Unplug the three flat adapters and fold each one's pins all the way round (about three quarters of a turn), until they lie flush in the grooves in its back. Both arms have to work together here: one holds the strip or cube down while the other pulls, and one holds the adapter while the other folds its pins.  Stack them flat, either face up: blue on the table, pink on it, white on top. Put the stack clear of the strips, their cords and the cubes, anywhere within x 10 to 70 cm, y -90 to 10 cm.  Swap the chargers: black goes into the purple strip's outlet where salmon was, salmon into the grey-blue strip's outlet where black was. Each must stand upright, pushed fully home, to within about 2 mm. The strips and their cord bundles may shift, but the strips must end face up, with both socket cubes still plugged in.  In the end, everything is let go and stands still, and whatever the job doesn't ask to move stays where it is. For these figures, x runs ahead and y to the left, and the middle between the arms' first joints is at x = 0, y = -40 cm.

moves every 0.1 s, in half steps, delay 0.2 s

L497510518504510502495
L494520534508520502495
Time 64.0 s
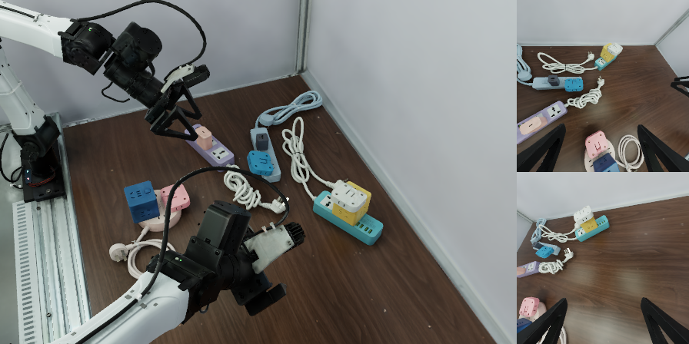C547 R510682370548569554548531418095 L471667441577562488505475403094

L489532557514534503492
L484538567516546505495
L482534563518556503487
L479534555518562503490
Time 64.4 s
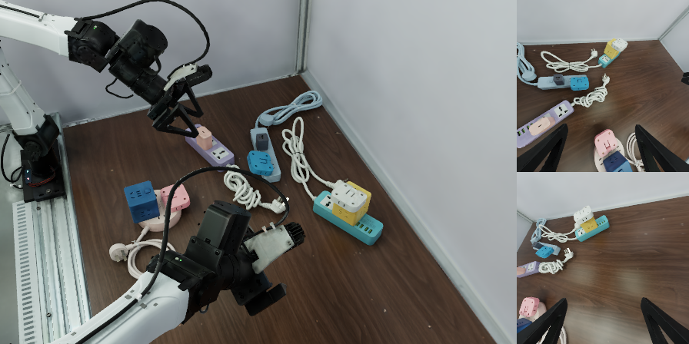C547 R510682370548569554548531418095 L471670446575565487503477403088

L479542549518566505489
L477544545518568505495
R497496476496494494493 L479536547518570503492
R493494450491488489493 L483522549518570497494
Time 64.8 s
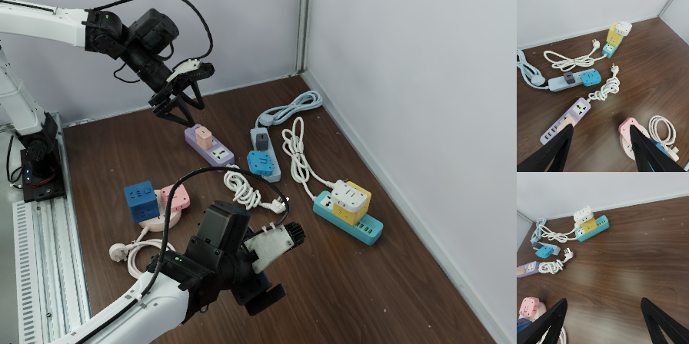C547 R510682370548569554548531418095 L469677461567570477482485403073

R489488425487482483480 L487512543516564495487
R491466410489478477485 L484510537512560495490
R491454412490474473490 L484510529510554495494
R489458413488470473487 L484510531508552498500
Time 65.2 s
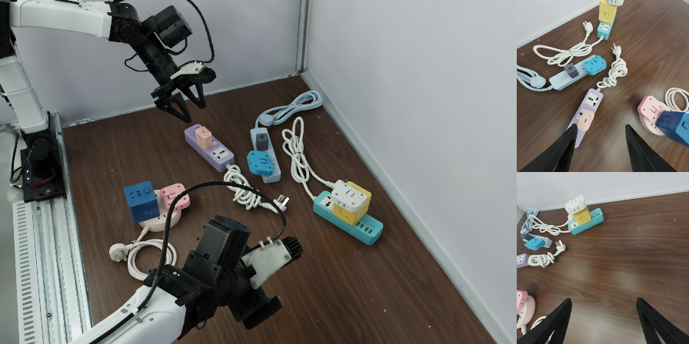C547 R509685362548571552551525418078 L468684472557575467459492409061

R485472413484468473487 L484510533508548498500
R483480419482468475491 L484510533506544498500
R485486445485474481500 L485502519502536498500
R485486459487476485500 L489510511502532498500
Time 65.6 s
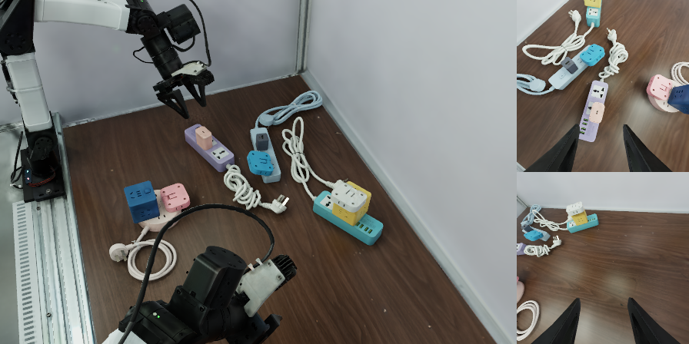C547 R508680348551568553561515422061 L467688479549578461441497419058

R488490467489480487500 L494514504500530498500
R488496465489482489500 L498520506500528498500
R490492471493486490500 L498516508498522498500
R491490485496488492500 L500510502498514496500
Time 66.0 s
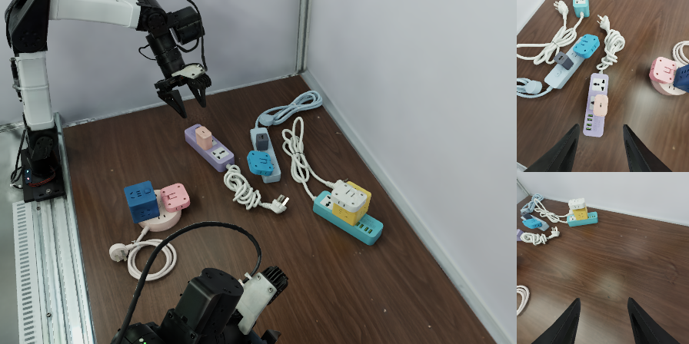C547 R506678341551567554568506427061 L466692482542580458431499428058

R494494496498490494500 L504504494496510496500
R494496500498492496500 L505502490496506494500
R496496500500494496500 L507508488494504496500
R496494500 L507512486494504496500
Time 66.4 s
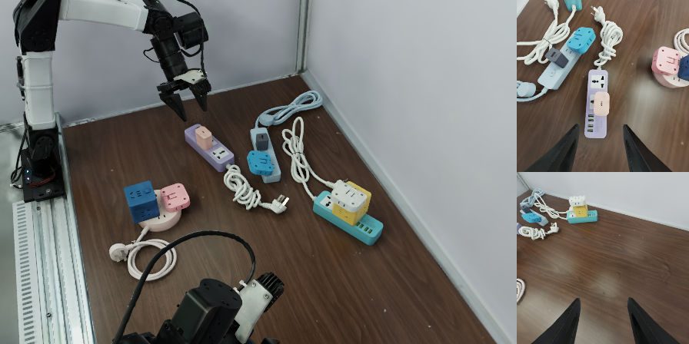C547 R505678338551567554571503429061 L466695483539581457427499432058

R496494500 L505518482494504498500
R498492500 L503518482492504500500
R500492500 L503514482492504500500
R500494502 L501508486492502500500
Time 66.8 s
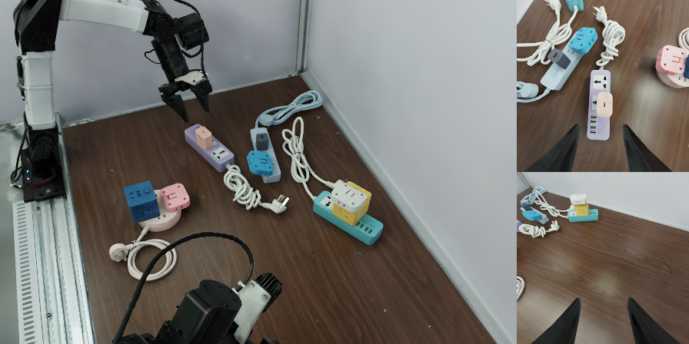C547 R504678338550567554572502431061 L467696483541581457426502432058

R502498502 L499504486492502500500
L497504486492502502500
L497502486492502502500
L497502486492502502500
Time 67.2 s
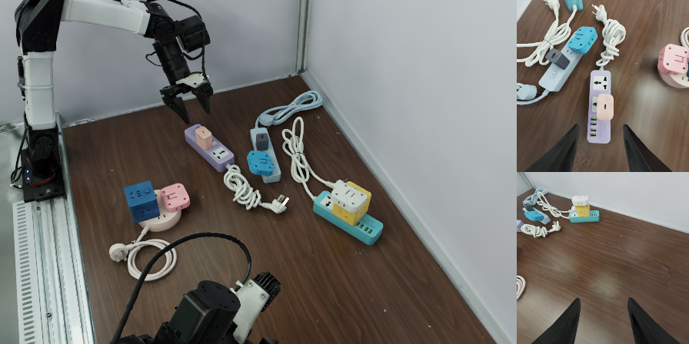C547 R504678338550567555573502431061 L468697483541581457426502433058

L497502488492502502500
L495500490494500500500
L496498492
L496498496
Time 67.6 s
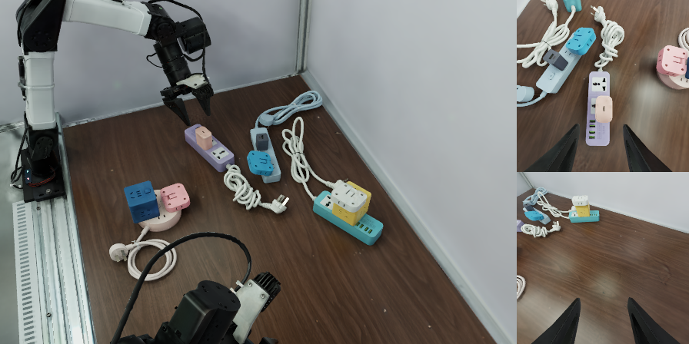C547 R504678338550567555573502431061 L468698482540580455426500433058

L498496498
L500494500
L500496500
L500496500
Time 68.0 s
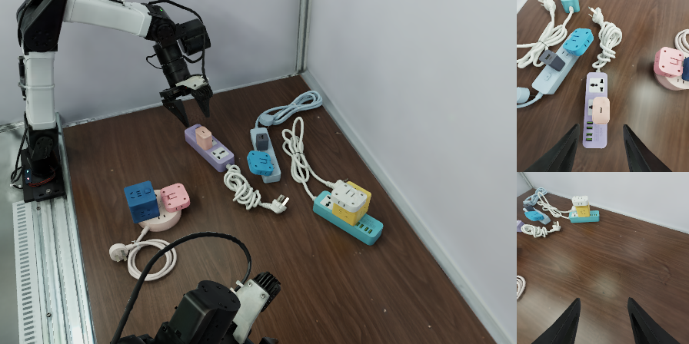C547 R504677338550567555573502431061 L467698481540579454425499433058

L500496500
L500496500
L500496502
L500494502
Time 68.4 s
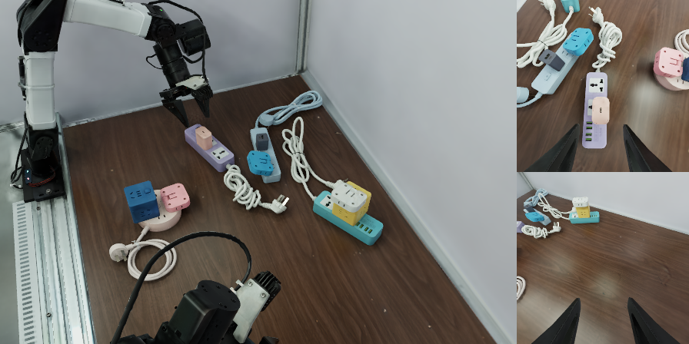C547 R504677338551566555573502431061 L467698481540579454426498433058

L500494502
L500496502
L500496502
L500496502
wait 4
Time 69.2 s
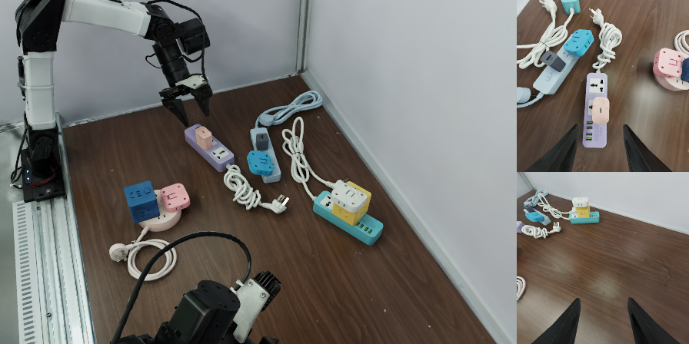C547 R504677338551566555573502431061 L467698481540579454426499433058

L508518496500500498500
L513534489498500496500
L521548485
L529552482500500494500
L535552484500500494500
L533556484
L528548492
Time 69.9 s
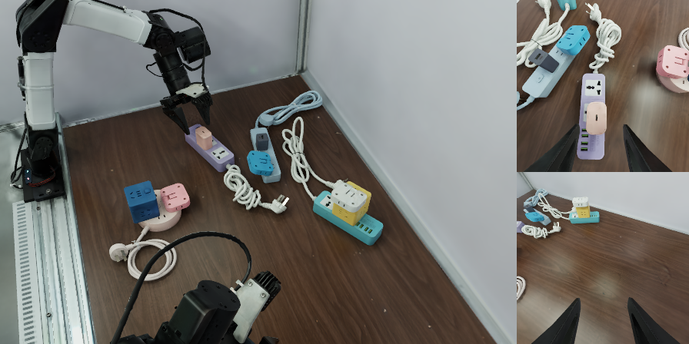C547 R504677338551566555573502431061 L468702478541579454425500434058

L520536499
L514524503
L510518503
L508520502498498500477
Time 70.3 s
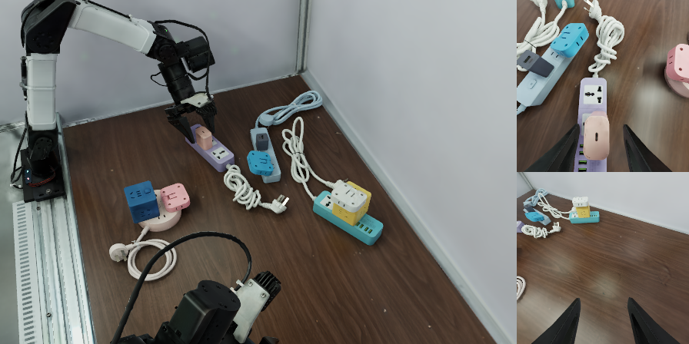C547 R504677338551566555573502431061 L471706476542578454425501434058

L506520502498498502477
L504518500498498502485
L502514500
L502506500
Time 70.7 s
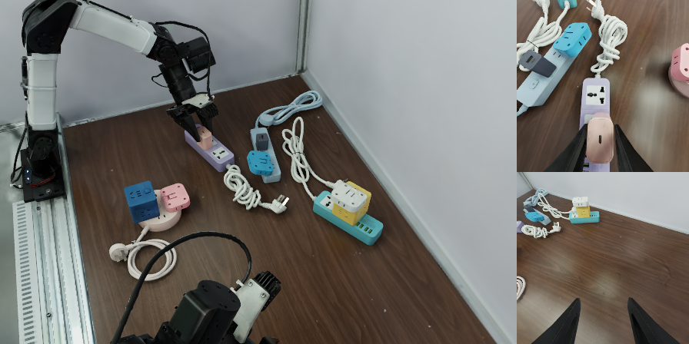C547 R504677338551566555573502431061 L471708476543578454426502433036

hold
hold
hold
L500498500500500500464
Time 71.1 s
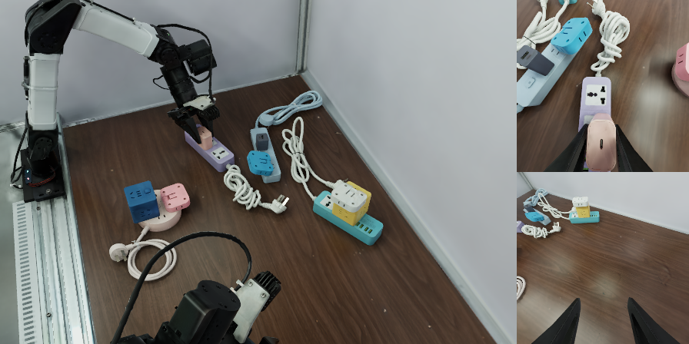C547 R504677338551566555573502431061 L472709476543578454426501433035

L500498500500500500464
L500498500500500500474
L500498500500500500474
L500498500500500500474
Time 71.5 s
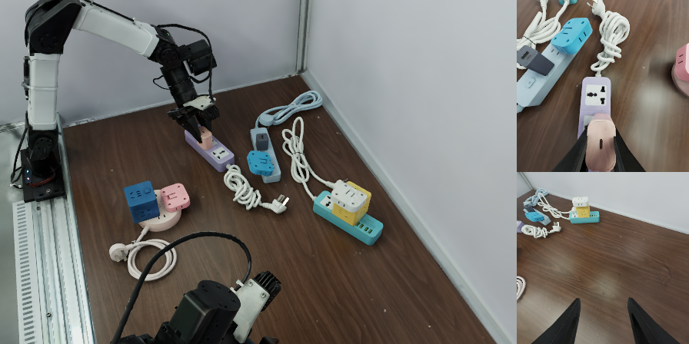C547 R504677338551566555573502431061 L472709476543578454426501433027

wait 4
L509498475
L519498451
L529500424
L535500412
L526500432
L524500438504494500490
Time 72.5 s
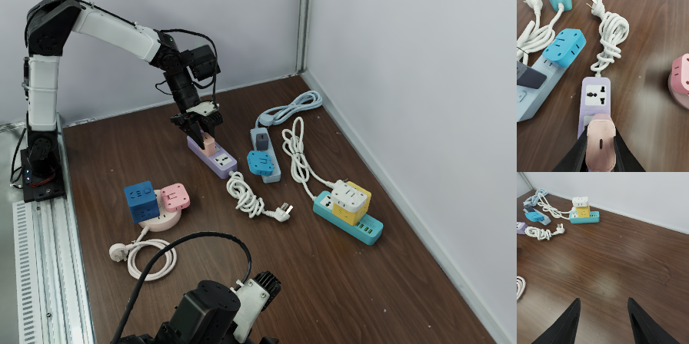C547 R504677338551566555573502431061 L475709469541578452425500434027

L524500438504492500490
L521500449506490500490
L522500437506490500490
L520500433506488500490
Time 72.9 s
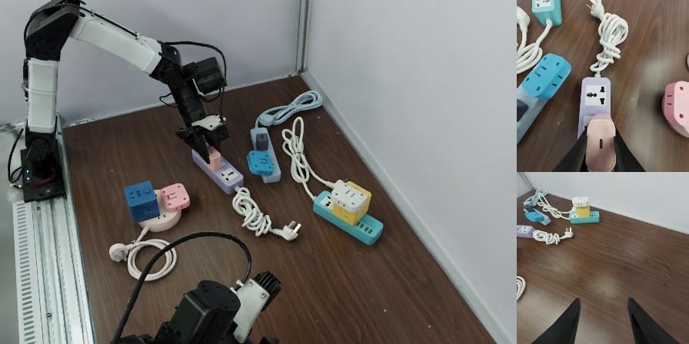C547 R504677338551566555573502431061 L478709457541577451424499435027

L517502445506488500490
L516502439506488498490
L516502437506486498490
L515502449506486498490
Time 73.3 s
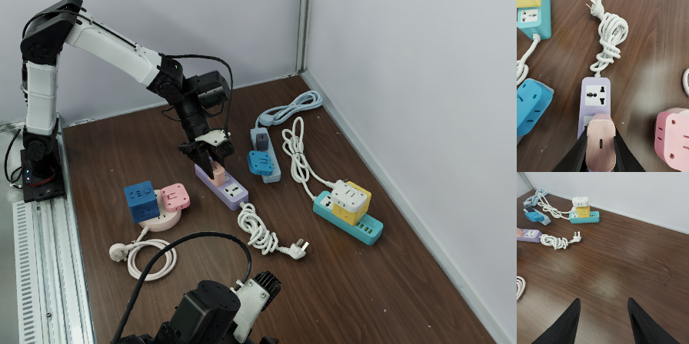C547 R504677338551566555573502431061 L481709445541577452425499434027

L512502439506484500490
L514502435506484500490
L517502449508484498490
L518502441508484498490
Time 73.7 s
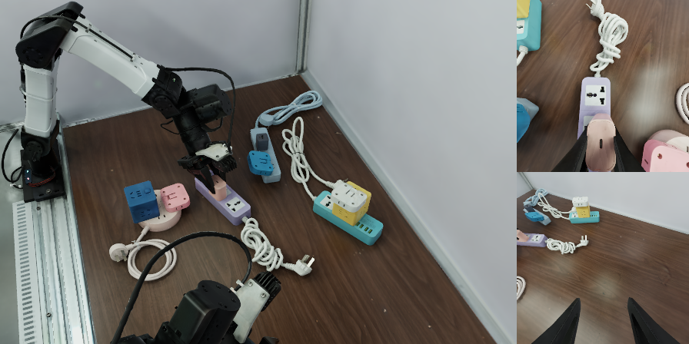C547 R504677338551566555573502431061 L482709434542578453427498432027

L524502436506484496490
L527502448506484496490
L530502438506484496490
L530504434506482498490
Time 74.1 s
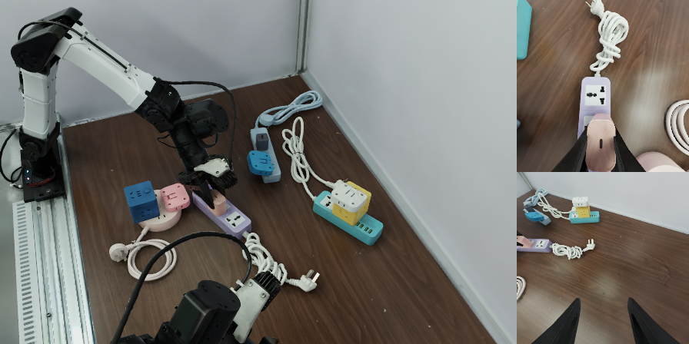C547 R504677338551566555573502431061 L483709423543578455429499429027

L531504446508482498490
L528504438508484496490
L528504436508482496490
L527504448508484498490
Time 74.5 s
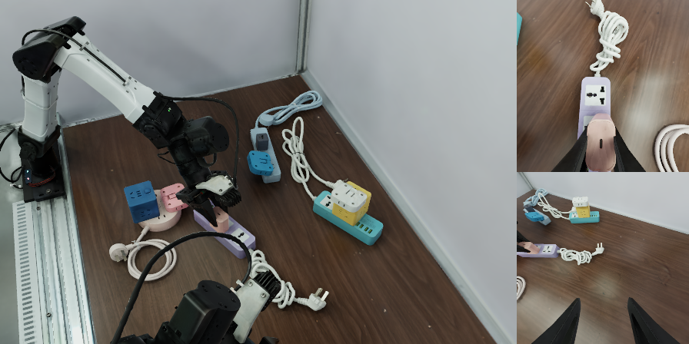C547 R504677338551566555573502431061 L485709411545578457432499427027

L526504438506484498490
L526506434506482498490
L523506447506484498490
L522506439508484498490
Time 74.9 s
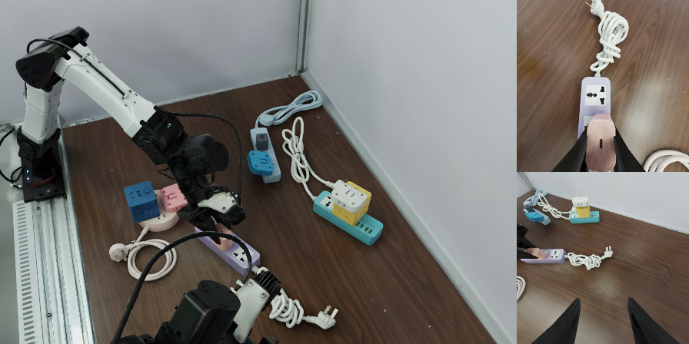C547 R504677338551566555573502431061 L487709400547578459435499424027

L520506435508484500490
L521506447508484500490
L517508447508484500490
L513508455508486500490
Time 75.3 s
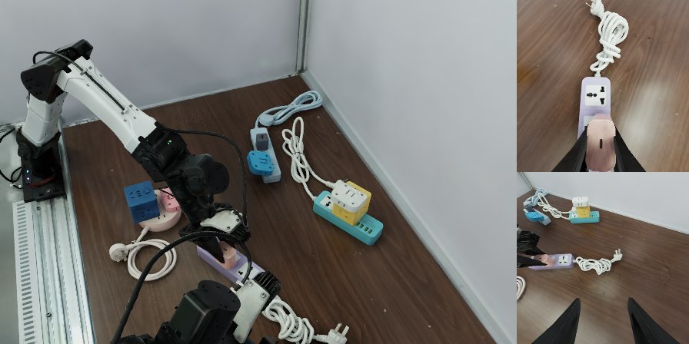C547 R504677338551566555573502431061 L489709389549578461438500422027

L516508461508486500490
L514508463508486498490
L511508481508488498490
L509508487508490500490
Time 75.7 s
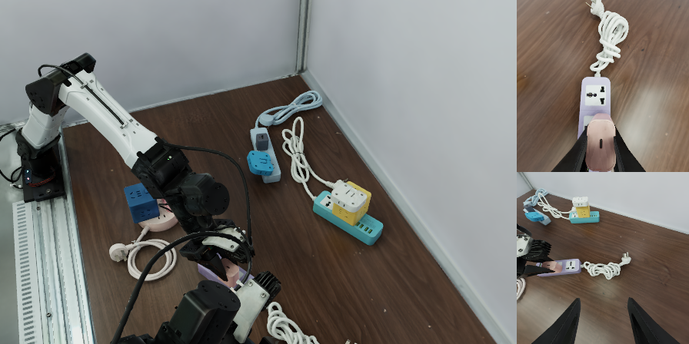C547 R504677338551566555573502431061 L491709379550578463440500420027

L509508489508492500490
L511508487508492500490
L509508485506492498490
L507510488506492498490
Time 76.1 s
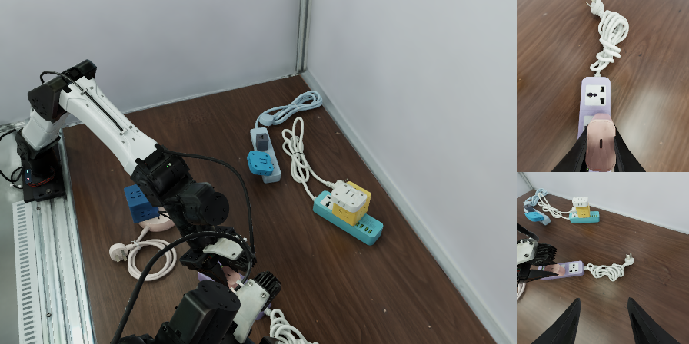C547 R504677338551566555573502431061 L491709376551578464442500418027

L507510488506492498490
L509508485508494498490
L507510490508494498490
L506510496508496498490
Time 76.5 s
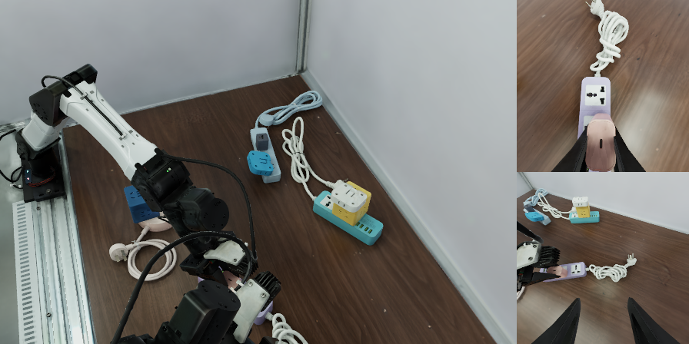C547 R504677338551566555573502431061 L492709373551578465444500417027

L504510504508496498490
L504510506508496498490
L504510506508496498490
L504510506508496498490
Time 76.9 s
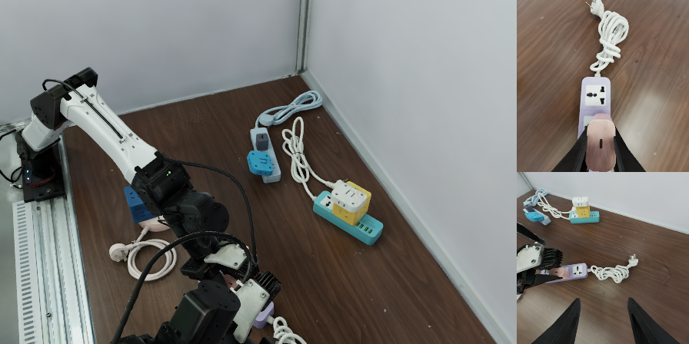C547 R504677338551566555573502431061 L492709372552578465444500417027

L504510504506496498490
L504508506506496500490
L502508506
L502508506
L502508508
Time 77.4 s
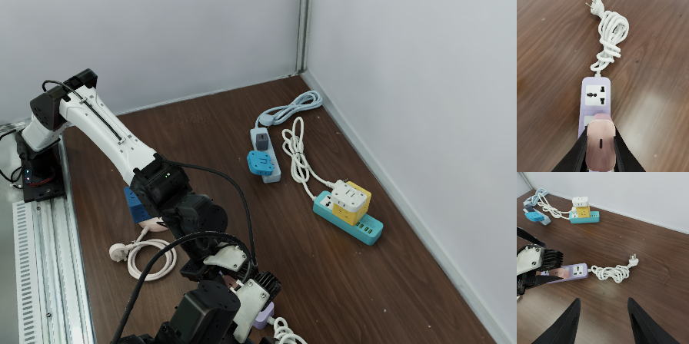C547 R504677338551566555573502431061 L492709371553578467445502417027

L500508508
L500508508
L500508508502498502531
L500508506502498502531
L500508506502500502529
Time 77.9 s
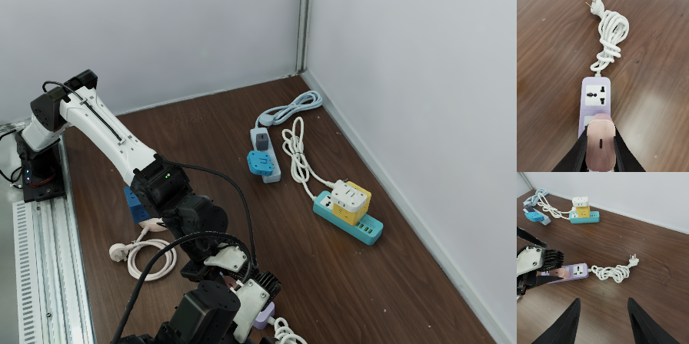C547 R504677338551566555573502431061 L492709371553578467445503417027

L504490498
L494452500494502494500
L482430507494502494500
L476410528494498496500
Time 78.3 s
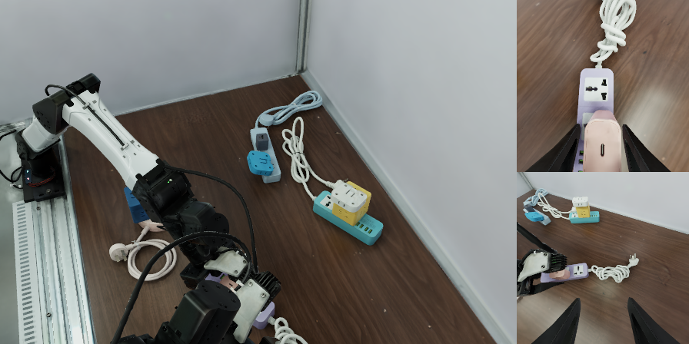C547 R504677338551566555573502431061 L492713372551581471446504416056

L471390546494496496500
L479380545492494494500
L496396562492488494500
L511424581492482496500
